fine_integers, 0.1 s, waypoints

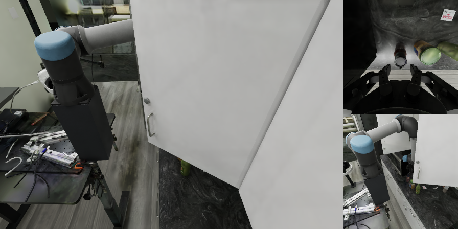R 485 246 203, -23 -1 -97, 1 -100 1, 53. Camera 356 -639 1037, 5 77 -64, 100 -7 0
48530,24593,20281,31063,56,-3584,5269

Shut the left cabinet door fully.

48693,24621,20797,31039,1,-3464,5293
